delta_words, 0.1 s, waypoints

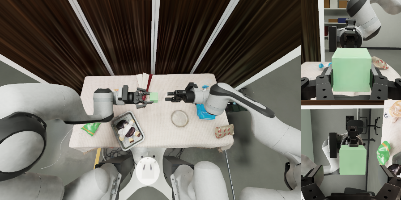R 110 627 282, -100 0 1, 0 100 2, 76. L 6 631 275, 100 2 2, 2 0 -100, 45. Camera 861, 1 92 38, 100 -1 0

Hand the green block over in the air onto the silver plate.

R left 2 near 1 tipnear 1 ccw 1 L up 8 away 3 tipaway 1 cw 1 tipright 1 close 40
